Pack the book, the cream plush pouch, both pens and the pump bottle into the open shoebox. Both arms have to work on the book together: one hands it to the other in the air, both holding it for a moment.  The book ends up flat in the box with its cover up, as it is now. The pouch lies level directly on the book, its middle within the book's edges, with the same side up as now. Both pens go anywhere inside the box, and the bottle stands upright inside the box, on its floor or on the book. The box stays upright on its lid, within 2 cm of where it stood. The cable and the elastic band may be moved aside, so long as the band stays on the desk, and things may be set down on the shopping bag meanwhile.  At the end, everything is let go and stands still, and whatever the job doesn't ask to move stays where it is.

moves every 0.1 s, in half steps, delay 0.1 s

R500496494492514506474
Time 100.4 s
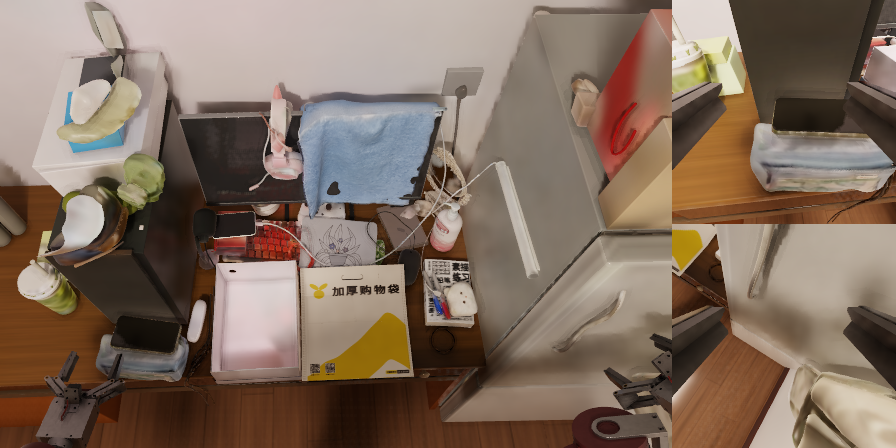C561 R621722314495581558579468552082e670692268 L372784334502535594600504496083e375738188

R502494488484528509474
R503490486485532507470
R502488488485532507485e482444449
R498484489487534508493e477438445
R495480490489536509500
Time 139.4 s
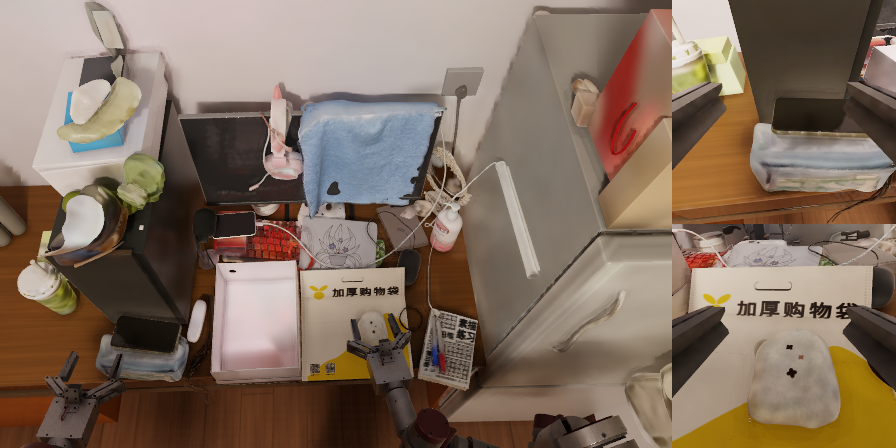C561 R520813365481536591598506518081e601781272 L372784334502535594600504496083e375738188

R511498499e508500503
R542496495498508499500e519498507
R579496485495518496500e528496510
R606494475492522493500e540494514
R622496466488524492500e547492516
R625500456486522493500e549490517
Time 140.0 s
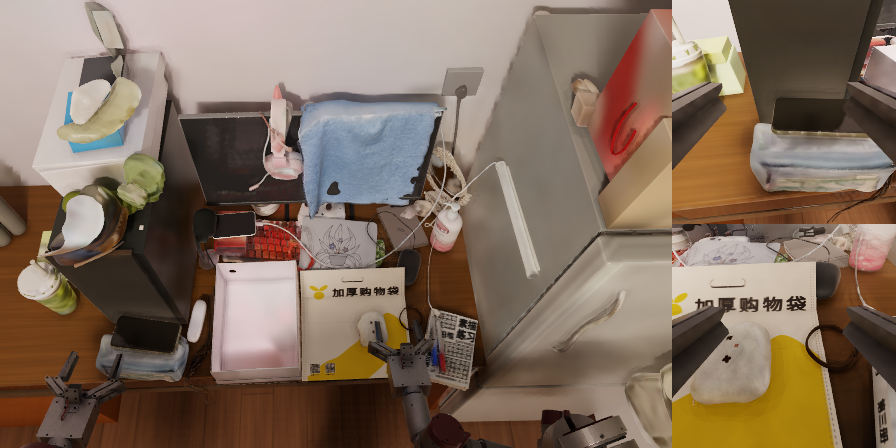C561 R538811361494541591600503505081e606780274 L372784334502535594600504496083e375738188

R615502455486520493500e547488516
R594502461488516492500e536490512
R560502474494510494500e521494507
R522500491e509496503
R504500499
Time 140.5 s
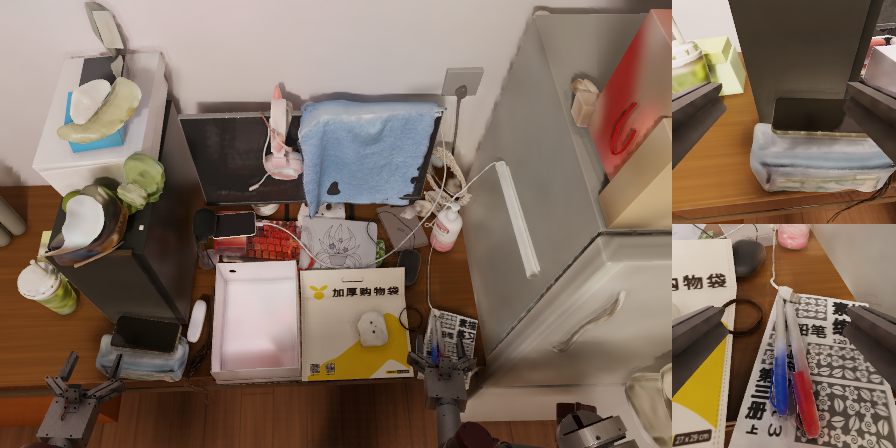C561 R561812351510549586600497491081e615778277 L372784334502535594600504496083e375738188

hold
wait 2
R502508501502496501495
R502516501504492501495
R503518503504492499489
R501520503505492498489e522490516
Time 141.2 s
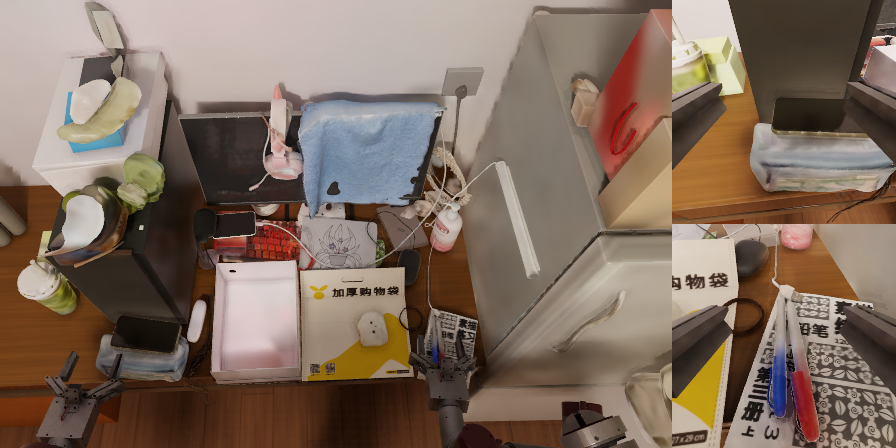C561 R561813352506548588600499494076e619777278 L372784334502535594600504496083e375738188

R502520501505492498489e519490519
R503518503504492499489
R503518503503496499489
R502518501501498498489
R500510500500500500489
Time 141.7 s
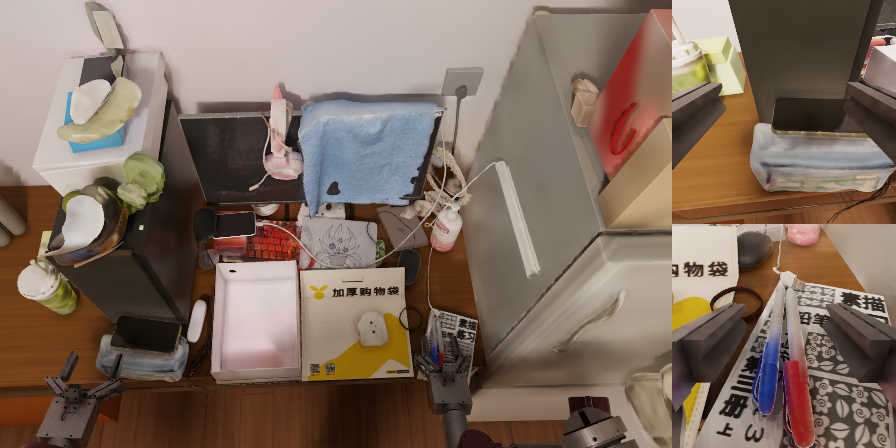C561 R561818352502545589600498499056e623775280 L372784334502535594600504496083e375738188

R500502500500500500489
R500500500500500500489e501498511
R500500500500500500489
R499498502500500500489
R500500500500500500489
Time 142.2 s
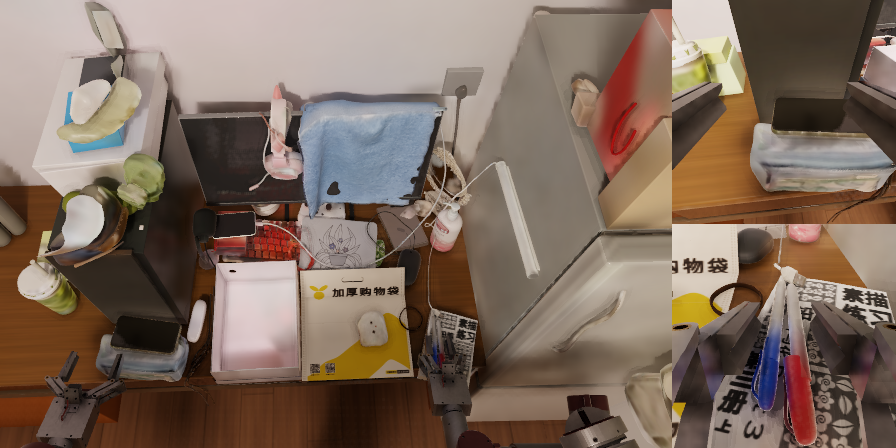C561 R562819352502545589600498499036e623774281 L372784334502535594600504496083e375738188

R500500500500500500489
R500500500500500500489
R500500500500500500489
R500500500500500500489
R500500500500500500489
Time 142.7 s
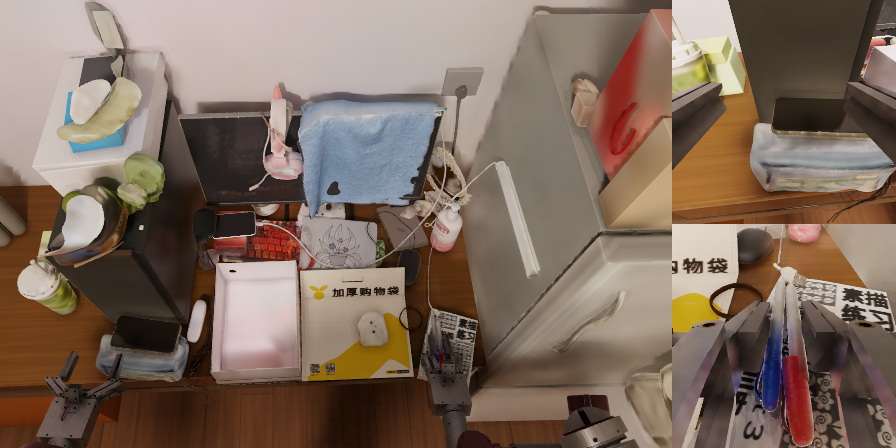C561 R561819352502545589600498499023e623774281 L372784334502535594600504496083e375738188

R500500500500500500495
R500500500500500500495
R501498492500500500495
R501494485500500500505
R500494487
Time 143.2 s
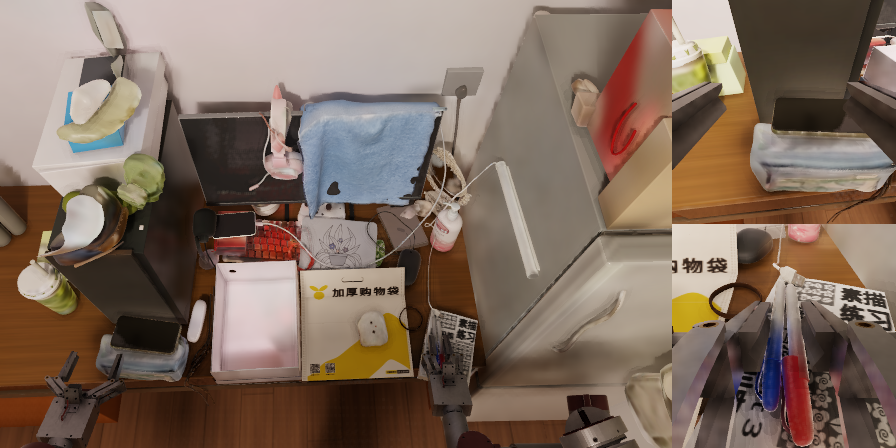C561 R562819351502545589600497499023e623774281 L372784334502535594600504496083e375738188

R498492487
R497488484
R493482489500496500500e497498514
R492478493e498496523
R490474499504496501500
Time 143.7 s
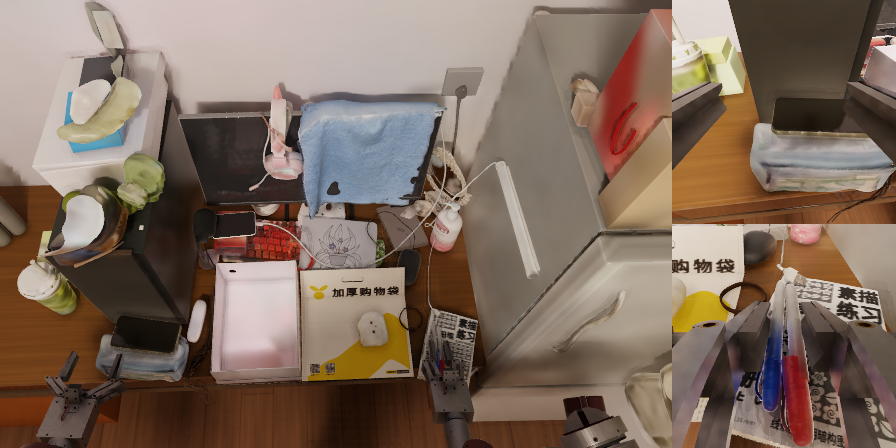C561 R561816347501545589600497501023e623775280 L372784334502535594600504496083e375738188

R490474499504496501500
R494486500
R497496501
hold
hold
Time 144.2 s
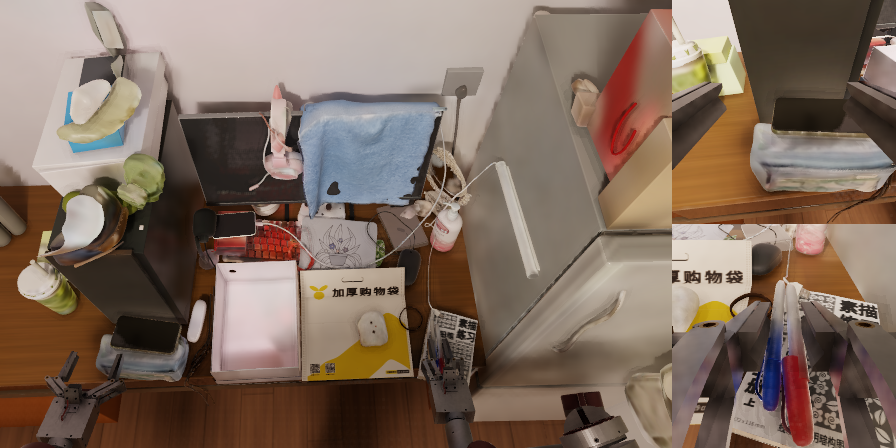C561 R559812347499544590600498503023e621775282 L372784334502535594600504496083e375738188

R494500504e493502502
R474500519497502497500e468510506
R444498534491504497500e435518511
R410492545484504503500e406520516
R382482548478500507500e383514521
R356470543473496512500e362504524
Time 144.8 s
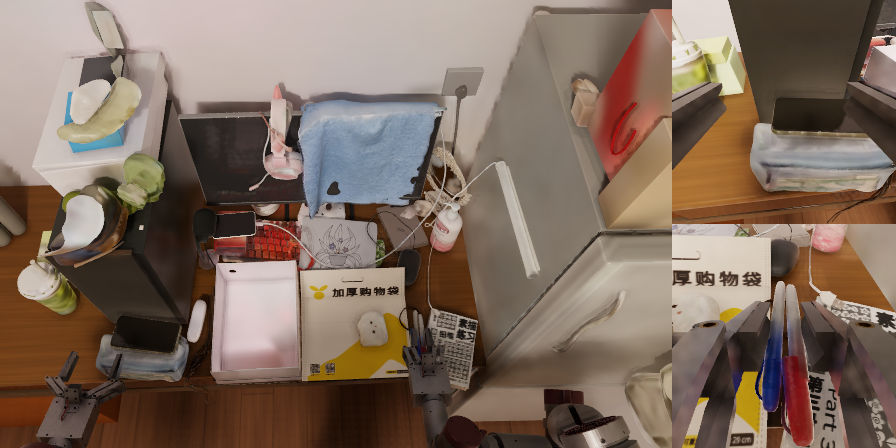C561 R546812355501552586600495501023e607777285 L372784334502535594600504496083e375738188

R335454532469490517500e352490525
R316432519469480523500e350476522
R310412504471474528500e361462517
R322402489477472530500e377454513
R346400481482470528500e398454507
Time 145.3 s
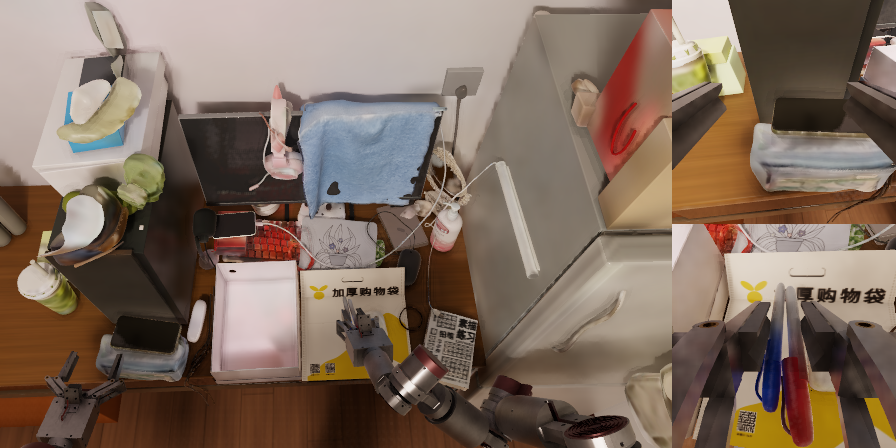C561 R503797360479571567598513517023e573773290 L372784334502535594600504496083e375738188

R384414479488476523500e425460502
R429444484493486514500e456474500
R471476492498494506500e481488500
R494494498
hold
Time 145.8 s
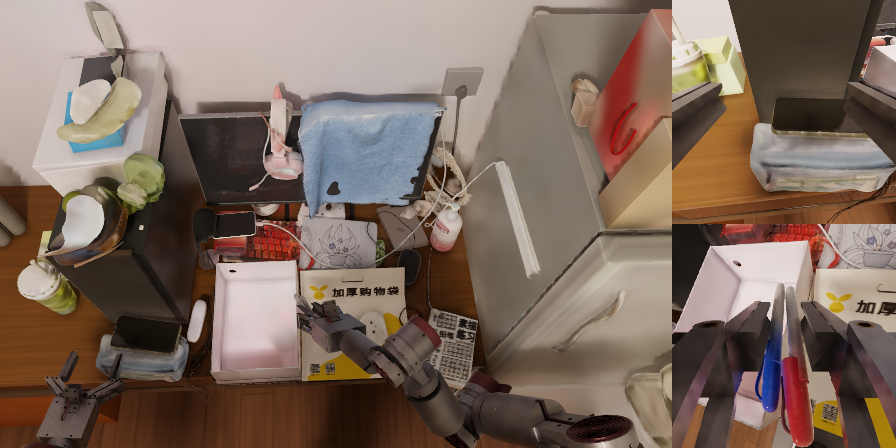C561 R482783357460572557591528530023e558766291 L372784334502535594600504496083e375738188

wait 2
R496502501500498500500e499498502
R484510499501490496500e499498504
R467520497503478491500e497494508
R453530494505470487500e496492511
R446538492505464485500e497490516
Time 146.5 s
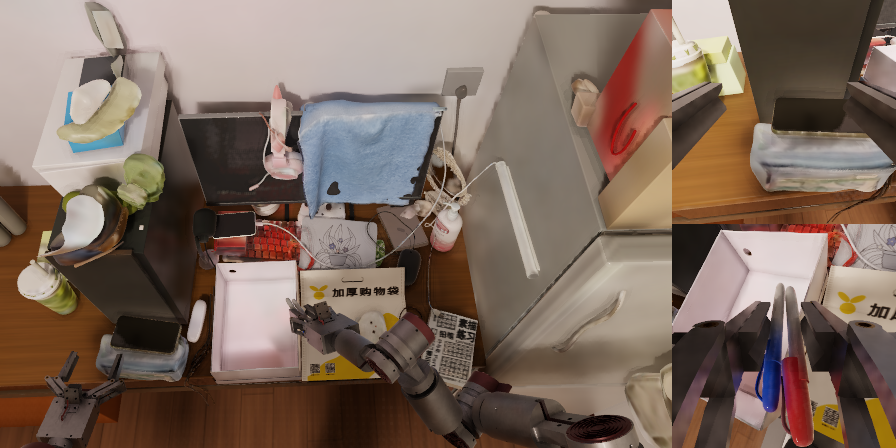C561 R477786356456573553588523542023e558765292 L372784334502535594600504496083e375738188

R439548487506458483500e496490518
R435554486505456485500e496488518
R436558482505454487500e495488520
R439558481506454489500e497486520
R443558482505456491500e497486520
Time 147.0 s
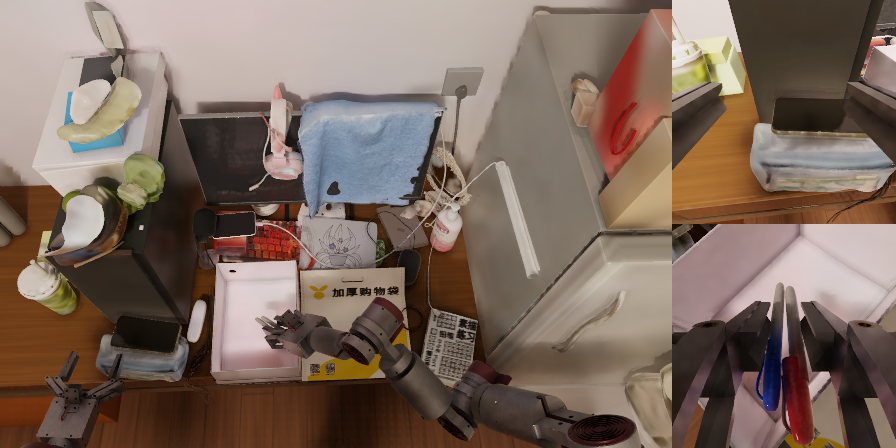C561 R460800351448577537565508575023e557762296 L372784334502535594600504496083e375738188

R451556483505460493500e495484520
R458552486503464497500e495486520
R465548490503470499500e498486518
R474542495503476499500e497486516
R479536499504480499500e497488514
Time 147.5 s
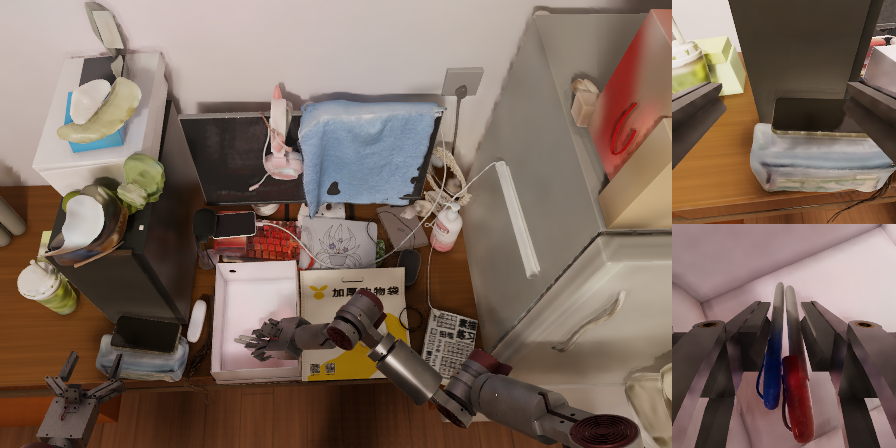C561 R448814347441578521535502594023e556759301 L372784334502535594600504496083e375738188

R485528501502486501500e498490512
R490520503502490501500e499492508
R495512502500494500500e501496504
R499504502e499500502
hold
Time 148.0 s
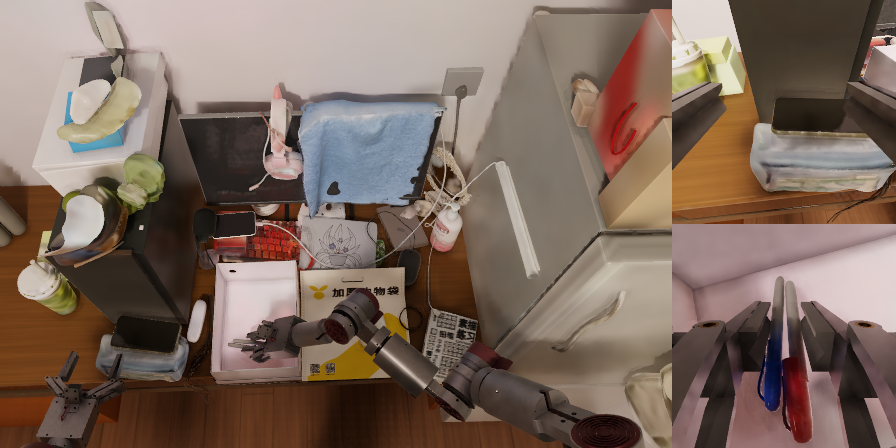C561 R445820348439578516525500597023e555757303 L372784334502535594600504496083e375738188

hold
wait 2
R500506500
R500512500
R500514500
R500514500e513500513
